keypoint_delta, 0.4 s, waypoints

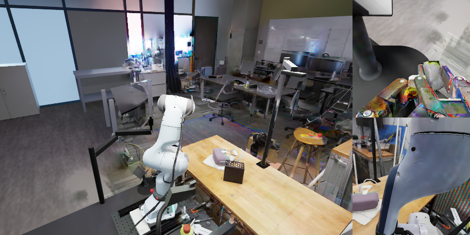R -182 1025 1207, -74 64 21, 27 0 96, 29. Camera 1020, 0 40 92, 100 0 0

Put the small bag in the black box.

R501476498507500529491500473
